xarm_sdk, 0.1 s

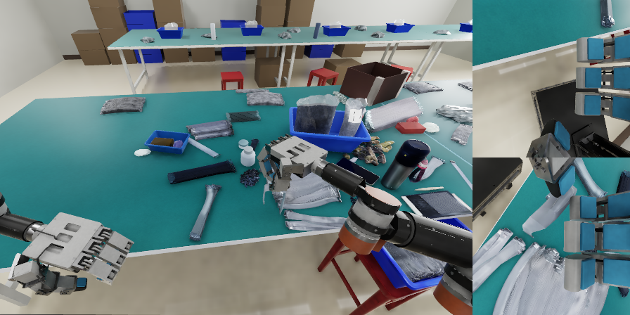R 555 -108 174, -6 6 -100, -100 -7 6, 0, tips -98 -74 130, -83 -87 116, -50 -87 90, -26 -103 86. L 310 350 81, 4 -3 -100, 31 -95 4, 18, tips -99 69 133, -89 99 125, -63 115 123, -36 126 115. Base. Head 0 41. Camera 126 1 652, 75 0 -66, 0 -100 1
right.set_servo_cartesian([555.1, -108.1, 174.3, 176.8, 3.6, -86.4])
right.set_gripper_position(0)
right.move_thumb(-98.2, -73.6, 129.8)
right.move_index(-83.0, -86.5, 116.5)
right.move_middle(-50.0, -87.0, 90.2)
right.move_ring(-25.9, -102.7, 86.3)
left.set_servo_cartesian([310.4, 350.0, 81.3, 177.6, -1.4, 18.2])
left.set_gripper_position(108)
left.move_thumb(-99.2, 69.5, 133.1)
left.move_index(-89.0, 99.0, 124.7)
left.move_middle(-63.3, 114.7, 123.4)
left.move_ring(-35.5, 126.0, 114.8)
base.move(0.0, 0.0, 0.0)
head.move(0.0, 41.1)

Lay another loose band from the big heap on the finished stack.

right.set_servo_cartesian([553.3, -117.9, 176.0, 176.9, 4.0, -86.7])
right.move_thumb(-98.0, -73.9, 129.4)
right.move_index(-83.5, -87.3, 117.2)
right.move_ring(-25.9, -102.8, 86.5)
left.set_gripper_position(110)
left.move_thumb(-99.1, 70.1, 132.6)
left.move_index(-88.9, 98.7, 124.5)
left.move_middle(-63.2, 114.5, 123.2)
left.move_ring(-35.4, 125.8, 114.6)
base.move(0.1, -0.1, 0.0)
